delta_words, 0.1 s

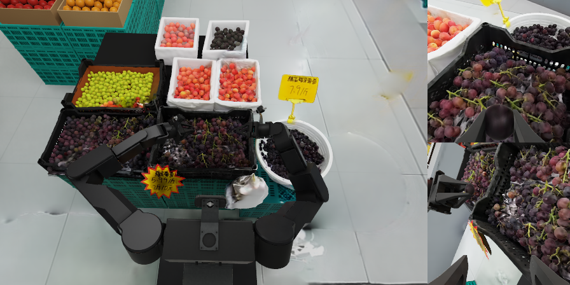R 143 870 571, -85 46 25, 52 76 39, 53. L -85 912 606, 82 39 42, 45 2 -89, 22. Camera 1181, 2 86 51, 100 -2 0

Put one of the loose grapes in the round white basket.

R left 20 up 3 away 6 tipnear 1 ccw 2 tipleft 6 close 5 L right 18 up 13 near 1 tipaway 5 cw 7 tipright 4 close 3
